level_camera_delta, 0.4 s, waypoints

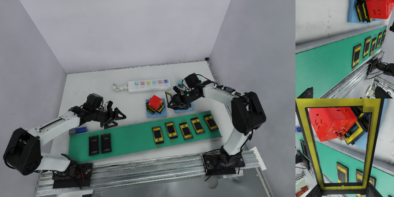R 124 839 485, -70 71 -9, 70 71 12, 57. L -176 826 395, 71 69 11, 67 -72 16, 82. Camera 967, -2 84 55, 100 3 0

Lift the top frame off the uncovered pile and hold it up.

R433442483496507551484 L557450551512506447501
